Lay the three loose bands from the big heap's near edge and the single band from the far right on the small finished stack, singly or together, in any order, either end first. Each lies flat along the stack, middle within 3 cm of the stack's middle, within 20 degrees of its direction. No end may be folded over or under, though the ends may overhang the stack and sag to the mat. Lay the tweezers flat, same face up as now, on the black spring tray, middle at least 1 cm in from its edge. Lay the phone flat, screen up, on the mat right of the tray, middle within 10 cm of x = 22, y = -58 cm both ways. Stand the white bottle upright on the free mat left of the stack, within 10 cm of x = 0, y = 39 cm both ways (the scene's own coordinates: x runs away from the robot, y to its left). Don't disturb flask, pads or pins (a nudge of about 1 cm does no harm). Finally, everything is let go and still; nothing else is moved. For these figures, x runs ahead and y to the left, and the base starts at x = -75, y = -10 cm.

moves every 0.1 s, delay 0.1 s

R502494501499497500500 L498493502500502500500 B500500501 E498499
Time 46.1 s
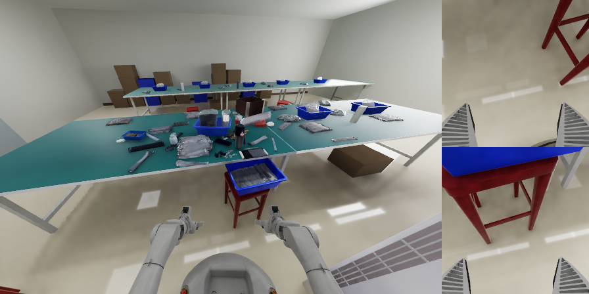C535 R568710348501586551600499498119e554607230 L451715347505588547600496496119e435607233 E500536

R505488502499494500500 L497485504500504500500
R509478505498490499500 L494473507500508500500
R511470506497486499500 L492464509501510500500
R517461508496482498500 L489454512501513501500
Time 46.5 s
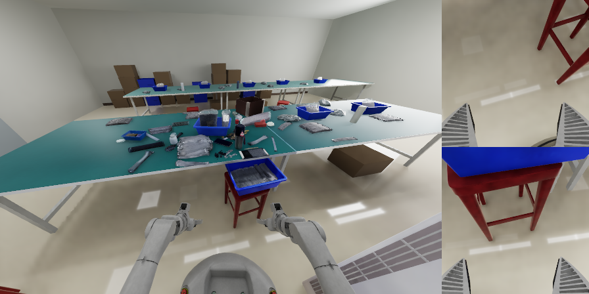C535 R570702349495587548599499511119e565607232 L449705350510588547599496486119e428605235 E500536

R522455508496479498500 L490447511501516501500
R527452509496478497500 L491442509502517501500
R531452508496477496500 L495442505502518502500
R533452508496477496500 L501443499500520503500
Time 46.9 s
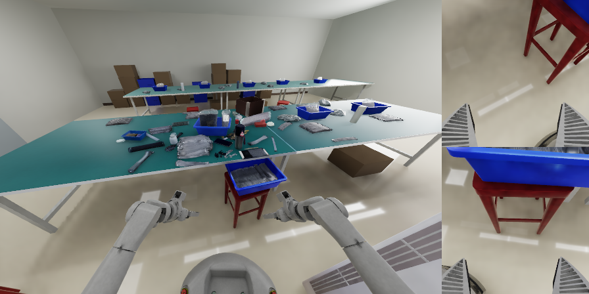C535 R577685351482590539591500542119e590602240 L448683353521587545593497463119e411598240 E500536

R536453508495477496500 L507444493499521504500
R536456508495477495500 L515448486496522508500
R538457509495478494500 L521452480494523511500
R537458508495477493500 L523450470492526515500e444386585
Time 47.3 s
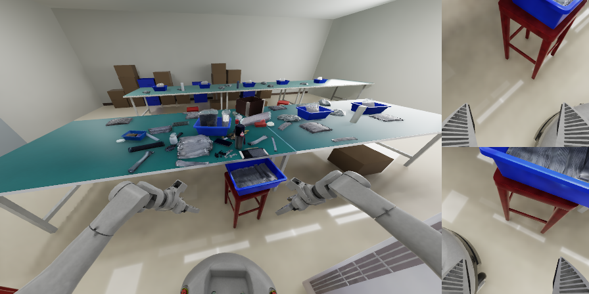C535 R589669351476594523572502569119e613585252 L456667350529588537581498441119e395583252 E500536

R538457509495477493500 L525443459490529519500e458376598
R540458510495477492500 L525442449490529521500e475377604
R540457512496477492500 L519441443490529523500e493379607
R539457511496477493500e514454530 L515440441490528524500e511384608
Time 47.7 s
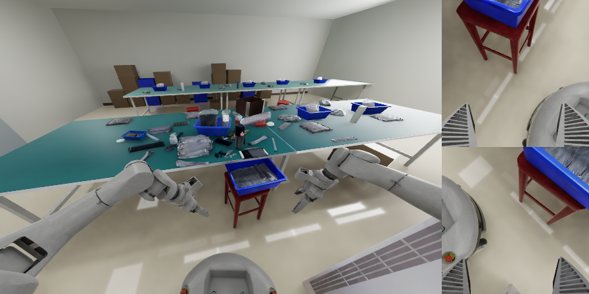C535 R602655350480598504545505589119e623569263 L475658340530592523562499421119e390564275 E500536

R538459508495477493500e517439530 L513437443491527524500e529393605
R544450515496477493500e514426532 L515435447492528524500e547398603
R549442517497474493500e508418535 L521435451493529524500e566398599
R555437515496471493500e503413537 L523438458495528523500e580399589
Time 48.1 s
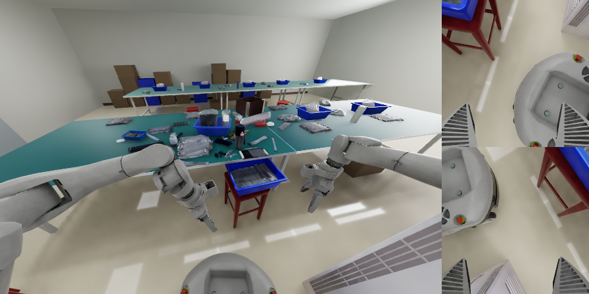C535 R610651347487599490522513597119e627554272 L486647320521598505540496408119e400543300 E500536

R562431514495468491500e497404539 L523443467498527521500e590401573
R565430513495469491500e494410536 L519454481501522517500e582414549
R569429513496471490500e492415533 L520466494502515511500e566436527
R566432516499477490500e493427525 L517481501502508504500
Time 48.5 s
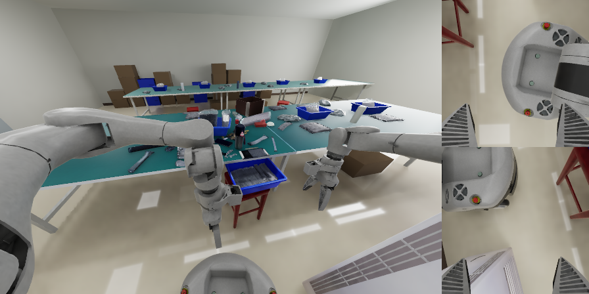C535 R617644345493597479498521598119e626539280 L494631309501600498514498401119e422519319 E500536

R555440519501483492500e493442517 L510493497500504501500
R533455521503490495500e495464510 L504498496e509487501
R507477519504496498500 L501499497e506489500
R498495506 L502498503
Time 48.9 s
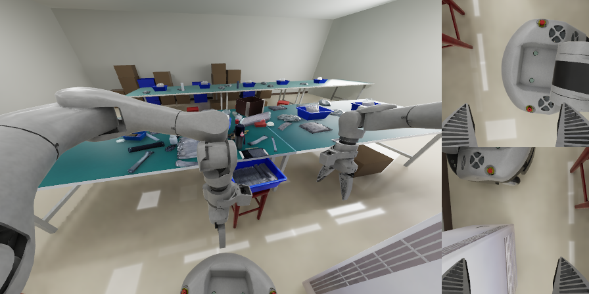C535 R631630349503598479485521596119e624525286 L496629308500600497510497401119e430512321 E500536

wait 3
B504502500
B508505500
B513507500
B517509499
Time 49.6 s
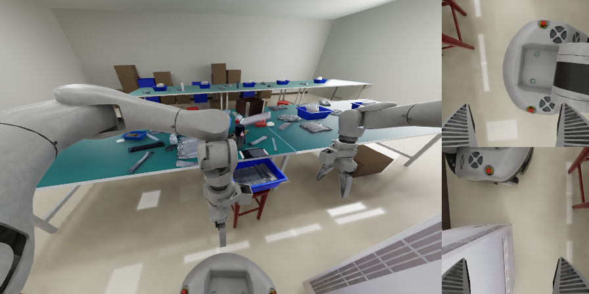C535 R630629350503598479484521596119e624524287 L496629309500600498510498401119e430511321 E500536

B519510499
B520510499
B520511500
B520511500
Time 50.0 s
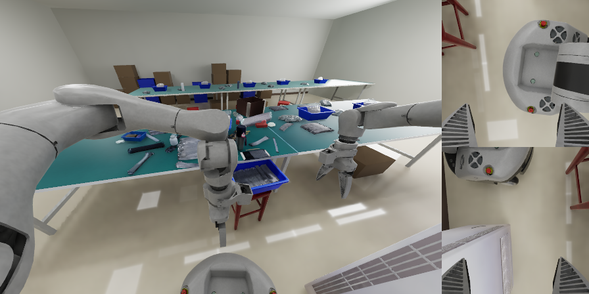C535 R629630346503598479484521596119e623525282 L495630305500600498511498401119e429512317 E500536

B520511499
B520511499
B520511499
B520510499
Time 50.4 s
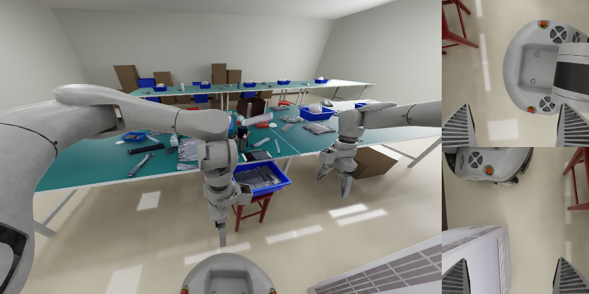C535 R629628349503598479485521597119e622523285 L495628309500600498509498400119e428510322 E500536

B520510499
B520510499
B519511499
B519511499
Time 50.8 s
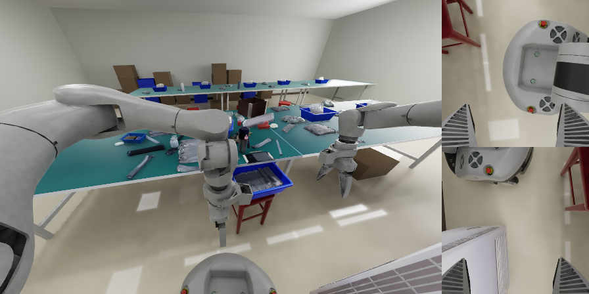C535 R630632349503598479485521597119e623527285 L496632308500600498510498401119e429514320 E500536

B520511499
B520511499
B520510499
B520510499
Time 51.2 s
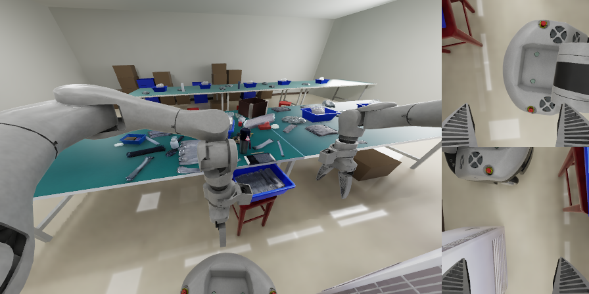C535 R633632347503598479485521597119e626527283 L499632306500600498510498401119e432514318 E500536

B520510499
B520511499
B520511499
B520511499
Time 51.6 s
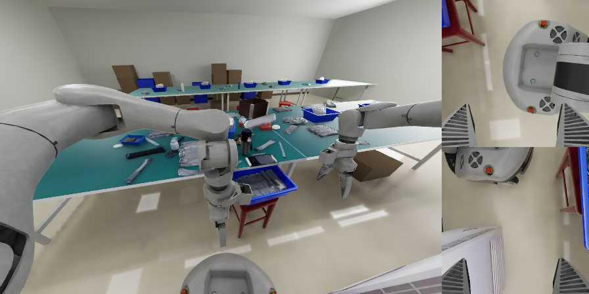C534 R631632349503598479485521597119e625528285 L497632308500600498510498401119e431514320 E500536

B520511499
B520511499
B520511499
B520510499
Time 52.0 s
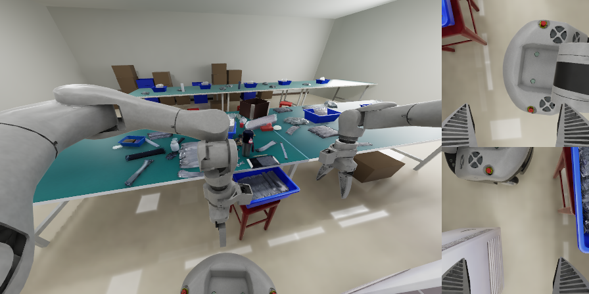C535 R630630347503598479485521597119e623525283 L496630306500600498510498401119e430512318 E500536

B520510499
B520510499
B520511499
B520511499
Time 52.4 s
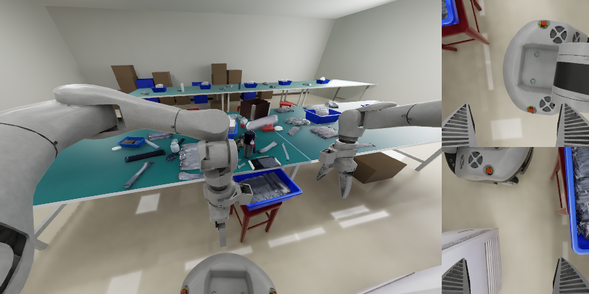C535 R635632347503598479485521597119e628527283 L501632307500600498509498400119e435514320 E500536

B520511499
B520511499
B520511499
B520510499
